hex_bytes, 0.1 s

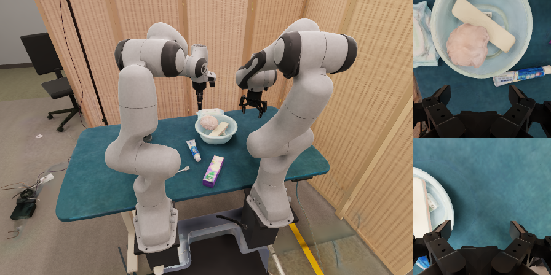R 249 652 1062, 1 100 0, 85 0 -53, 85. L -39 635 1138, -1 100 3, 5 3 -100, 85. Camera 864, 0 61 79, 100 0 0

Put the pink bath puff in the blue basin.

800800800800800800000800800800800800800008
